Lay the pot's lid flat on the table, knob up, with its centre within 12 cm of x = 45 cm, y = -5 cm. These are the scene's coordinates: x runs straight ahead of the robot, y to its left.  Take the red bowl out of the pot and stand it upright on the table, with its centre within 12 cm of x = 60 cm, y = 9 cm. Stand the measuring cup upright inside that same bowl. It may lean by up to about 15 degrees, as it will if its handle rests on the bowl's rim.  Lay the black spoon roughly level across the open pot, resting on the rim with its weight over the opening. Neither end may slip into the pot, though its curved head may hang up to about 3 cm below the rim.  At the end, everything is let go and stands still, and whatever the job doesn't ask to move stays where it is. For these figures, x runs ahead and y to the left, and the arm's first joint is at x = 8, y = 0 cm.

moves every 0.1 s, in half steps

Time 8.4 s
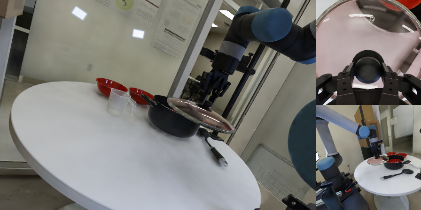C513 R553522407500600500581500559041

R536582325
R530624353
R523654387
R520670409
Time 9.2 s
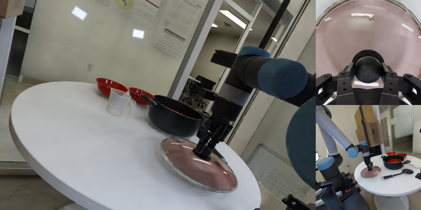C513 R559552379500600500581500559041

R504548486
R502526494
R500514496
R500506498
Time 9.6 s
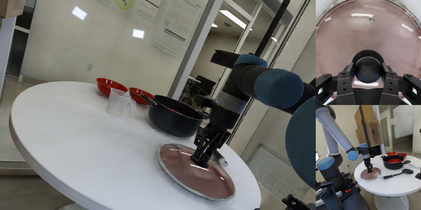C513 R559556378500600500581500559041

R500504498500500500525
R500504498500500500525
R500502498500500500525
R500502498500500500525
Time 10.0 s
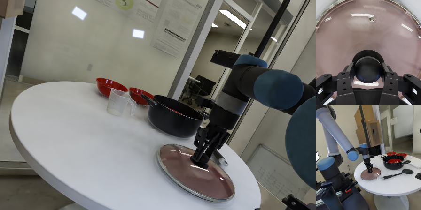C513 R559557378500600500581500559048

R500500498500500500525
R500500498498500500511
hold
hold
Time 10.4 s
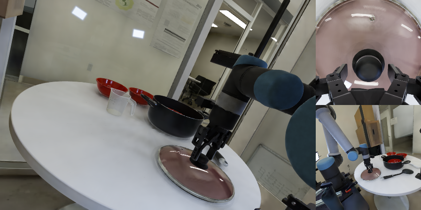C513 R559557378500600500581500559066

hold
hold
hold
hold
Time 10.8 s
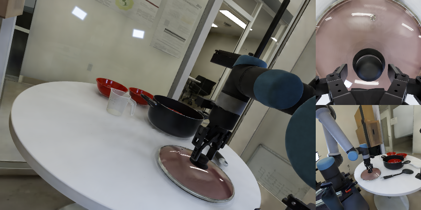C513 R559557378500600499581500559066

hold
R500486502
R500474502
R498452506
R496434510
R487424536500496500500
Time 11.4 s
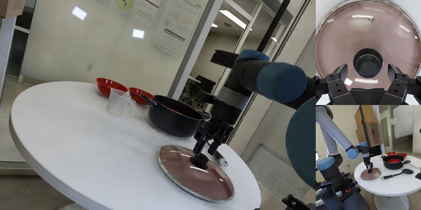C513 R559552379500600500581500559066

R477418559500492500500
R461422603500482500493
R445426637500472500493
R434440670500462500484
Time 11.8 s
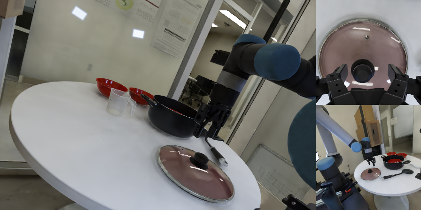C513 R555542390500600500577500564064

R427454688500454500484
R423468698500450500479
R421480702500448500483
R423486698500450500479
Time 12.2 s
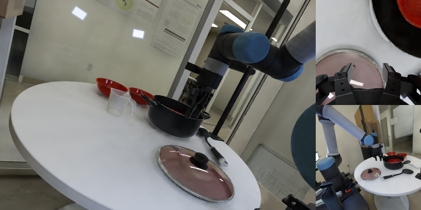C513 R546537413500600500563500578048

R425490692500452500484
R432492670500456500482
R440494648498462500487
R453498611498470500488
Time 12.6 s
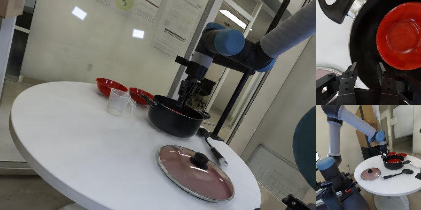C513 R538535435500600500547500588032

R464500583498478500492
R477502551498486498495
R487504526500492498500
R492506512
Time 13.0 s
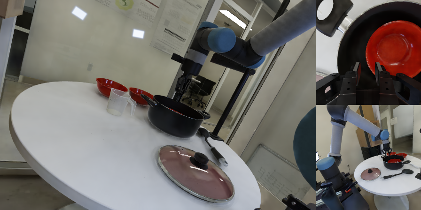C513 R535534443500600500541500591025

R496506502
R496508500
R498508498
R498506498
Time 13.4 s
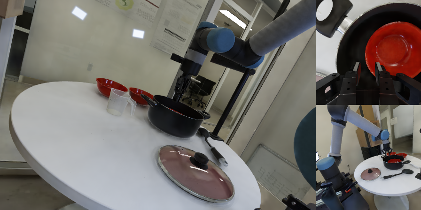C513 R535535443500600500541500591025

R498506498
R500504500
R500502500
hold
